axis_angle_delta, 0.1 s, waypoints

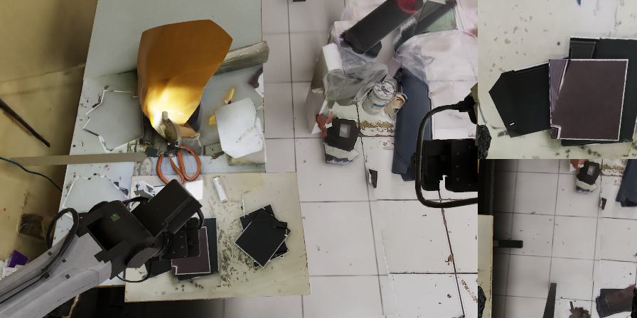R 271 -348 305, 46 3 -89, 1 -100 -2, 94. L 212 102 98, 17 -4 -98, 5 -100 5, 94. Camera 74 -30 799, 40 -2 -92, -4 -100 0

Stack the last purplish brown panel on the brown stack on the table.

right position: 0.0 0.0 0.0
left position: -0.6 -0.9 0.6; rotation: 0.83 -0.27 0.50 2.9; gripper: 9.4
